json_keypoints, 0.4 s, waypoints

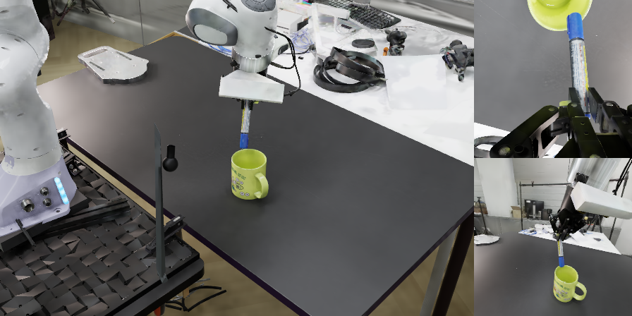R 460 -187 214, 25 31 -92, -65 75 8, 17. Camera -383 -1014 907, 57 58 -59, 72 -70 0
{"arm": {"points": [430.3, -224.3, 324.3, 472.2, -200.8, 212.8, 448.0, -172.8, 215.8]}}

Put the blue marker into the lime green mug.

{"arm": {"points": [384.5, -276.3, 314.7, 443.2, -225.3, 222.7, 428.0, -211.7, 222.8]}}
